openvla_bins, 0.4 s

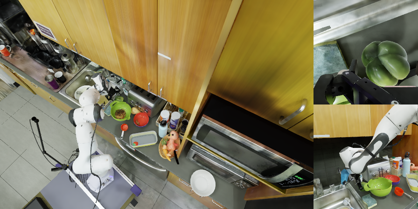R -383 -64 1763, 35 52 78, 73 -67 12, 88. Camera 1566, 0 -50 -87

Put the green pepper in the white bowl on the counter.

135 137 137 119 138 126 255
